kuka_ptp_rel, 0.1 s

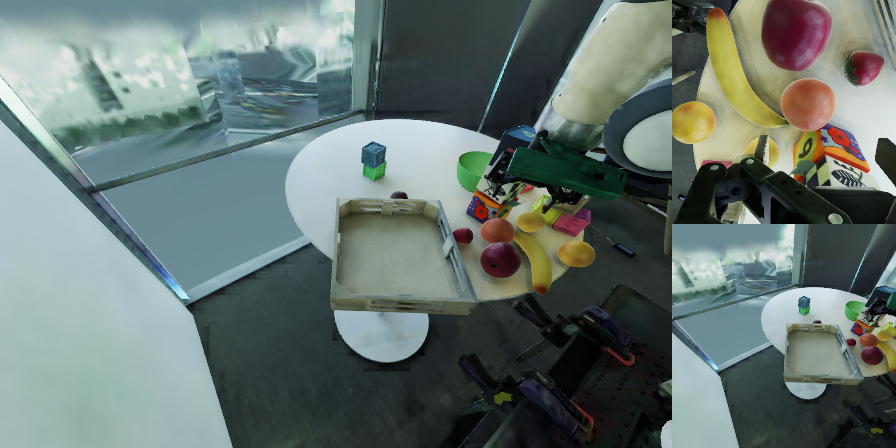R joints -20 -8 8 -150 -20 147 74, 437 -113 144, 6 -20 -98, 92 39 -2, 88. Camera 315 438 493, 58 -39 -72, -55 -83 0

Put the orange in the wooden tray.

PTP_REL {A1 -0.20, A2 0.65, A3 0.27, A4 0.17, A5 -0.88, A6 0.09, A7 1.84}
